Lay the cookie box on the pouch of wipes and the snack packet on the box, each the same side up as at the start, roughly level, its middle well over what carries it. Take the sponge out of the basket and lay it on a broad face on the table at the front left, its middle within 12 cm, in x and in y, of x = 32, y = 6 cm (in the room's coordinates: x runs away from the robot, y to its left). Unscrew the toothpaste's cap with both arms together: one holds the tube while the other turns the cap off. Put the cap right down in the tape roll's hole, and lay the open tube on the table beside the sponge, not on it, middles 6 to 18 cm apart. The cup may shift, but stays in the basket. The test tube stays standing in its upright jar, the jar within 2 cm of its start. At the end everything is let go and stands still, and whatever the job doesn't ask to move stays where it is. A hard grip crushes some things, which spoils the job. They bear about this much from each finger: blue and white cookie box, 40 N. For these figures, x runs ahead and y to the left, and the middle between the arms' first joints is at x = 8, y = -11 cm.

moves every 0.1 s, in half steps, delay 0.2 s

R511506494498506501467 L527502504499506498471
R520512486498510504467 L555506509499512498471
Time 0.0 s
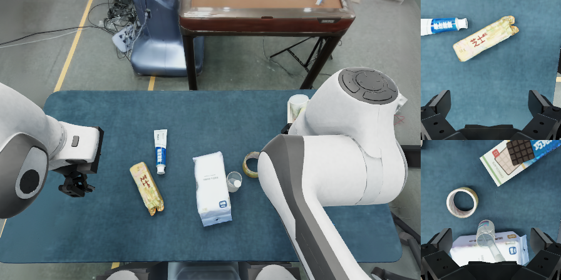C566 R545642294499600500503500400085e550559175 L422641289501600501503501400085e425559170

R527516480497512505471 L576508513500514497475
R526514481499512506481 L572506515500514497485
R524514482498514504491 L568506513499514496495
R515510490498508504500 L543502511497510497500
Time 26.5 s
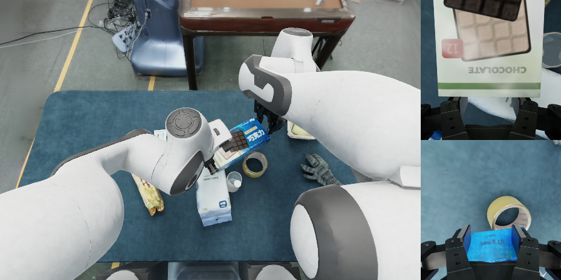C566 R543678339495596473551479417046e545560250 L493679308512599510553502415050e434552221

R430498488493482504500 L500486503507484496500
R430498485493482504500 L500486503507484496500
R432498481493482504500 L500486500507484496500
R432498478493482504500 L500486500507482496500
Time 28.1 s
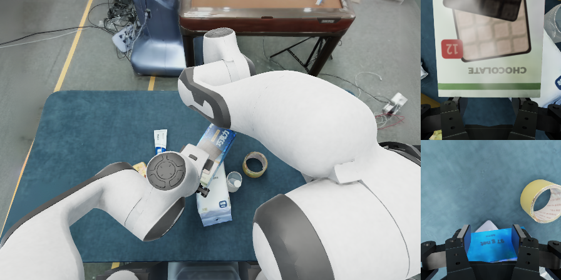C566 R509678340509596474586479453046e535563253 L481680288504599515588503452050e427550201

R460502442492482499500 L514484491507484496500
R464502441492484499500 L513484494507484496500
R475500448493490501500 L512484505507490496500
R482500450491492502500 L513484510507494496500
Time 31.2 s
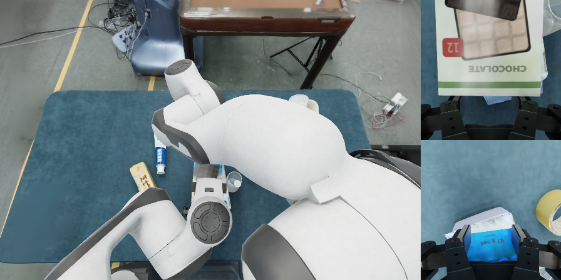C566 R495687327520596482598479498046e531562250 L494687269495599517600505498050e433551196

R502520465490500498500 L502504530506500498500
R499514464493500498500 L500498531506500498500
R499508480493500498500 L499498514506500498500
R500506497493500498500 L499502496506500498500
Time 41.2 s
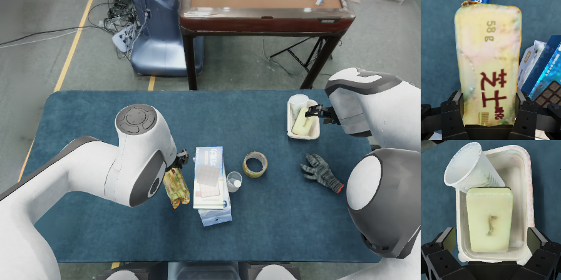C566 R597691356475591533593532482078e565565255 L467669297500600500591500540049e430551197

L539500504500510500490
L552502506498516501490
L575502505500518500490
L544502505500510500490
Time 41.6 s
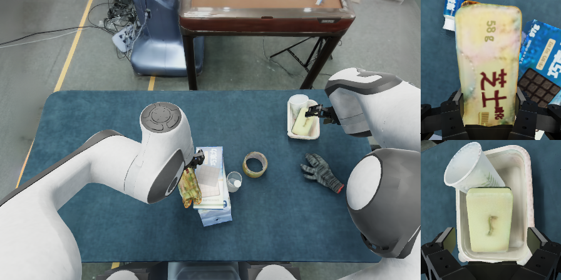C566 R597691356475591533593532482078e565565255 L480669297500600500595500530049e432551203

L534510506501510502490
L548516507501516502490
L552516503500512500490
L522526505
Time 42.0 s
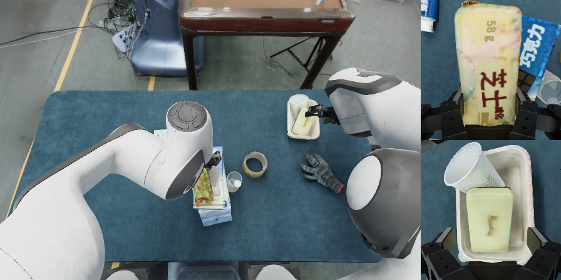C566 R597691356475591533593532482078e565565255 L489670298500600500598500521049e434551209

L497534505501502502490
L501532502
L506516501
L500498503501500502525
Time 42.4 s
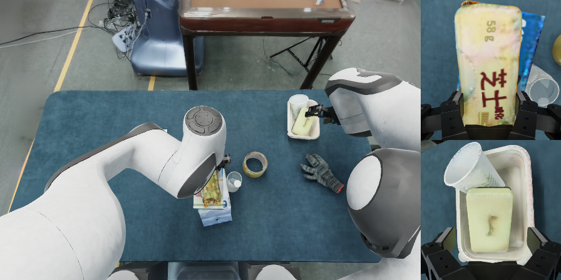C566 R597691356475591533593532482078e565565255 L495676298500600500598500517049e435551216

L498498501501500502525
L497500500498500501525
L497500500498500501517
L498476501500500500508
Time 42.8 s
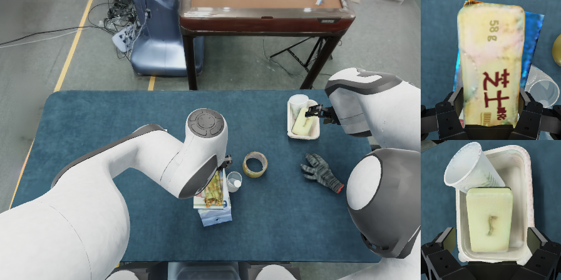C566 R597691356475591533593532482078e565565255 L495677299500600500599500517066e436552217

L498452501
L472436510500502500491
L448438522498502501491
L434466534498502501494
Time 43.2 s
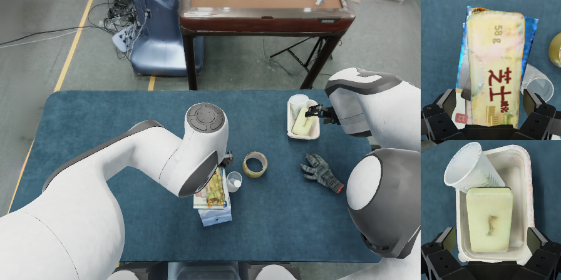C566 R597691356475591533593532482078e565565255 L494669300500600501599500517071e435551213

L439488533
L443498529
L439496530500504500500
L438494531
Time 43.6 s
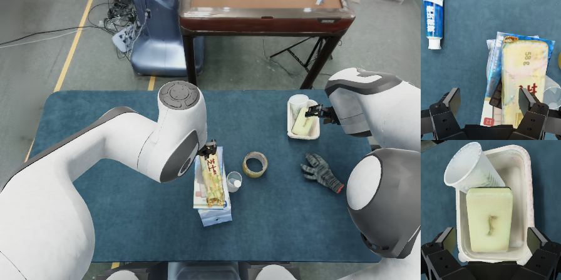C566 R597691356475591533593532482078e565565255 L481664307500600500599500516065e433551210

L439494530
L442506530500502500500
L443520532
L445528530498504501500
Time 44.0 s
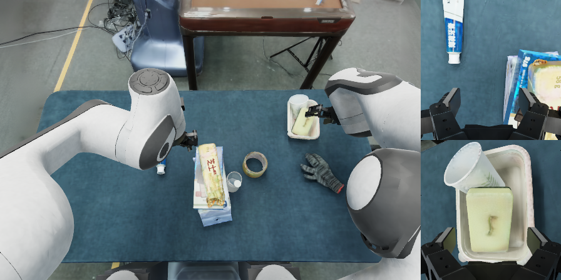C566 R597691356475591533593532482078e565565255 L469663313500600501599500514065e431551211

L452540527
L461546522
L465554521
L467560517
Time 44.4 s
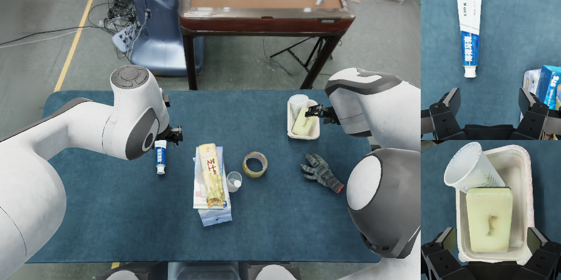C566 R597691356475591533593532482078e565565255 L458671319499600500599501513065e430551219

L472562516
L476564512
L477560514
L479550512
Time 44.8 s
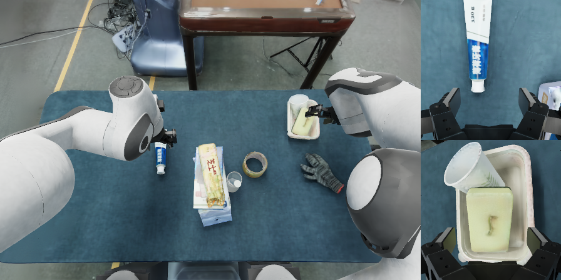C566 R597691356475591533593532482078e565565255 L452682322500600500599501513065e429553227

L482540510
L485532507
L489522506
L493518504
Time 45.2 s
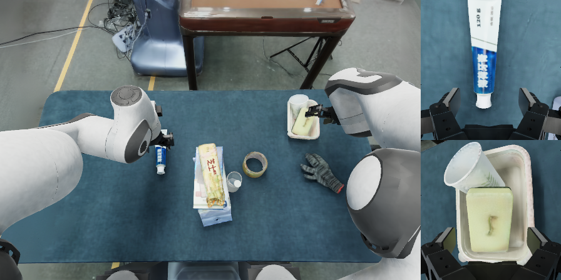C566 R597691356475591533593532482078e565565255 L448692324500600500599500513065e428556236

L493516504
L493518504
L493516504
L494514505
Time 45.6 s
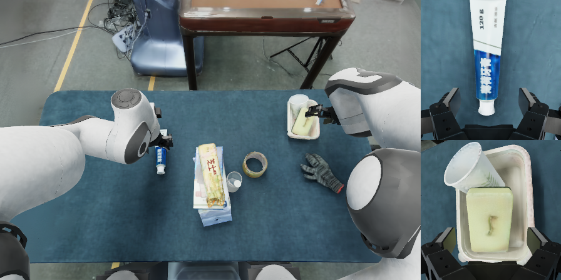C566 R597691356475591533593532482078e565565255 L447696325500600500599500513065e427557239

L493512504
L493514504
L496510501
L497504503
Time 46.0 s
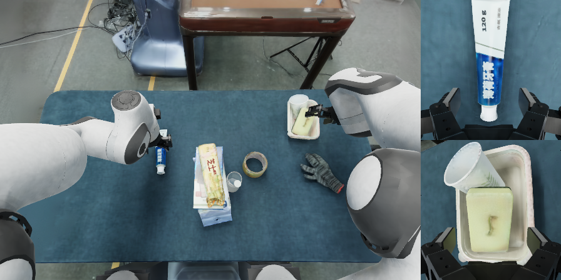C566 R597691356475591533593532482078e565565255 L446699325500600500599500513065e427558241

hold
hold
hold
hold
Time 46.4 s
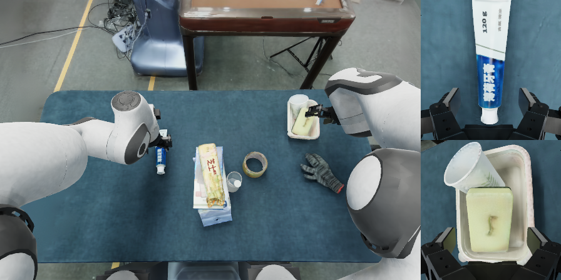C566 R597691356475591533593532482078e565566256 L445700326500600500599500513065e427559243

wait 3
R495518507 L502518499
R490536513503500500500 L502538499
R485558523 L503560500502502499500
R483564527502502499500 L503566500
R486550524 L501552502
R490538519504502499500 L503538503500502500500
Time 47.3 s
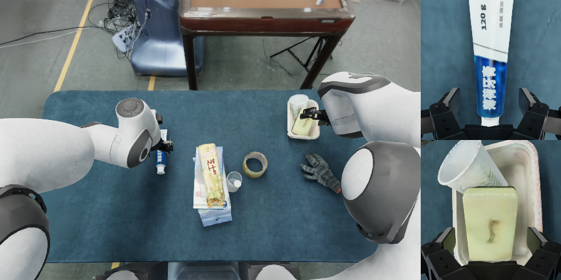C566 R595700358475591533593532482078e566569260 L446709325500600500599500512065e427562248

R498520510 L501518504
R499512506 L500510503
R501502504500500500479 L501502502502500499460
R500500503500500500479 L501500502500500500460
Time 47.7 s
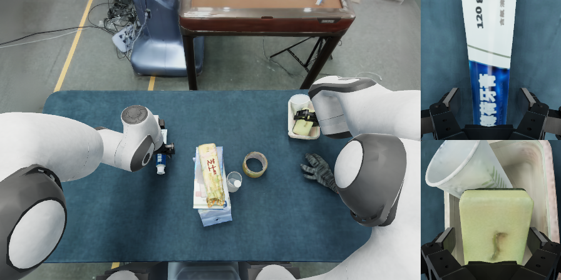C566 R593706361476590535593532482078e567573265 L446716325500600500599500511065e427566254

R501502502499500498483 L502500499500500500460
R501502502499500498493 L502500499500500500460
L501498502500500500460
L500500500500500500467
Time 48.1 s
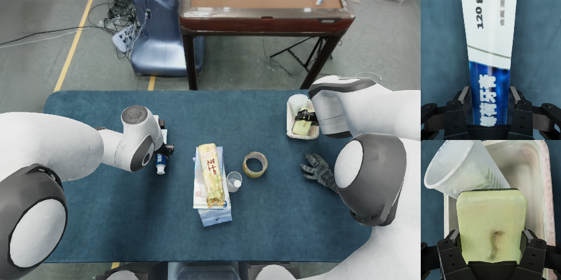C566 R593706361476590535593532482057e567573265 L446716325500600500599500511037e427566255

R501476502 L497472500500500500467
R500450500 L496444501499498498467
R495412497496498501500 L472418497491492489490
R491398489493496501500 L448416494482486481490
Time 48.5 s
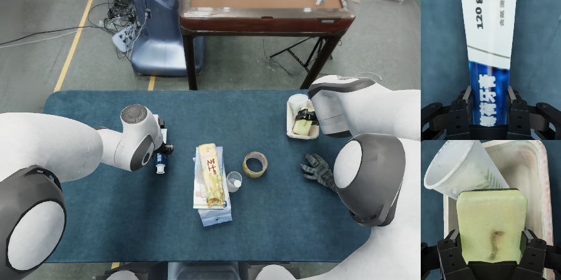C566 R593704362476591535593531482057e566572263 L446713326500600500599500511033e427565253

R487410487489494496500 L438440494481486480490
R483428486486494496500 L453456500483488483490
R482442484485494494500 L469466497484488484490
R492460491490496498500 L479478499491494489490
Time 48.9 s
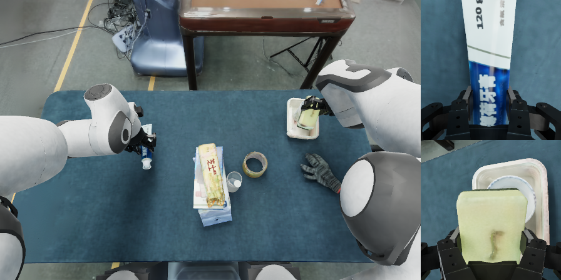C566 R591684361476592530594529483057e562564254 L435699325511599489597491522033e422559243

R488456489489496496500 L469474500491494489490
R482452484482492494500 L468470496488488486490
R473430483478490492500 L453458500485486482490
R485452492486494496500 L467472501491494489490
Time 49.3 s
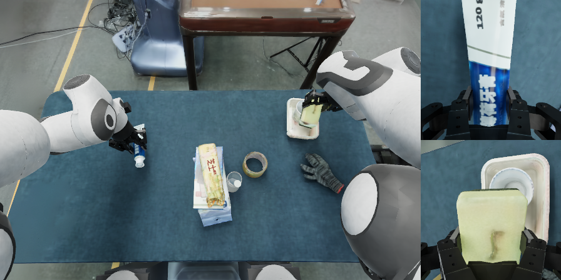C566 R587674358479596518596524485057e559561249 L428693324523596481593484532033e419559243

R494464489489494496500 L479478499490494491490
R488466486486492496500 L480478498490492491490
R480448488485494494500 L463470499490492488490
R485454492488496495500 L467474501491492489490
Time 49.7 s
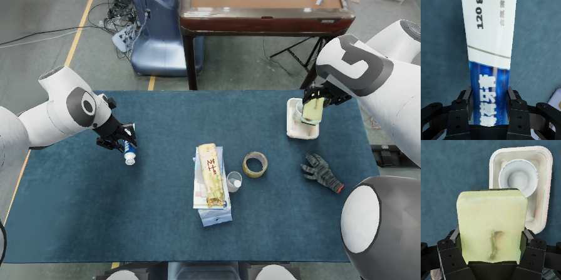C566 R585665356481598509597520488057e558559246 L422688324531592476590480538033e416559243

R495480491492496496500 L490486501494496492490
R495484494493496498500 L491490502496498495490
R495482497494498499500 L487486500496496495490
R493480495494498499500 L486484499495496494490
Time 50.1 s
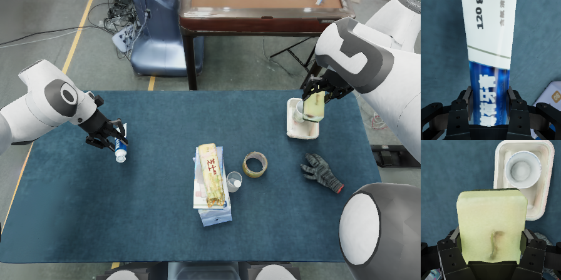C566 R582658354484599501598516490057e557558245 L417684324537589473587477544033e413560244

R496484495496498498500 L490488501496498495490
R496486495496498498500 L493492501496498495490
R493486495496498498500 L493490501
R493484495496498498500 L490488501496496495490
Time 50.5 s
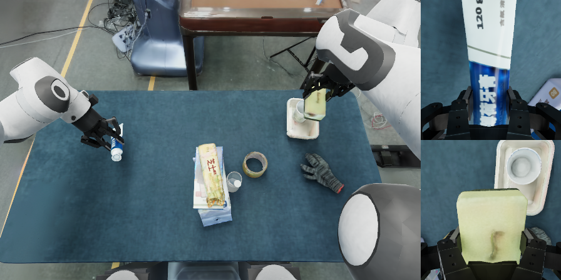C566 R581654354485599497598515491057e556558245 L414682324540587471585476546033e412561245

R496488495496498498500 L493490501
R497494497 L497496500
hold
hold
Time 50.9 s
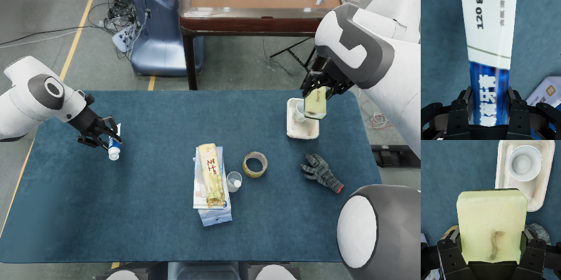C566 R580652353486599495599514492057e556558245 L413681324543585470584475549033e411561245

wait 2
R484500500e497500500
R440504503498500501500e487498497
R378512503494500502500e475496495
R319518495493498504500e462494492
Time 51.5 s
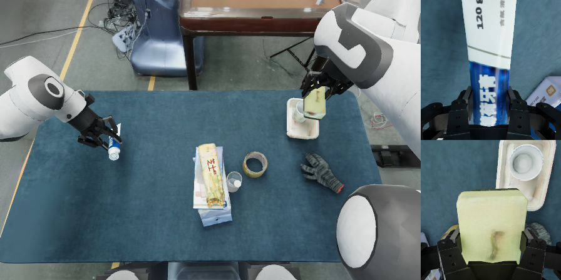C566 R576652353486599494599514492057e554558245 L413681324543585470584475548033e411561245

R283522477491498502500e456492485
R262522451490500501500e454490476
R249524423489500499500e452490470
R249526392489500496500e453490466
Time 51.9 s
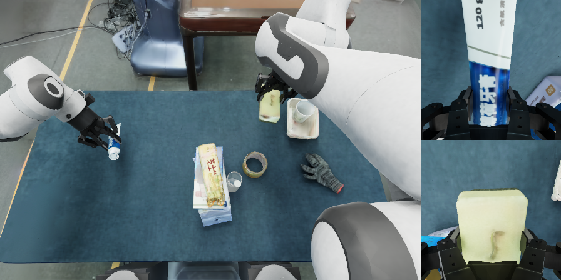C566 R531657349485598486599514493057e546557243 L413681324543585470584475549033e411561245

R262526365488500495500e457490461
R286526340489500493500e464490457
R315524331491500492500e470492457
R352524329492500491500e478492458
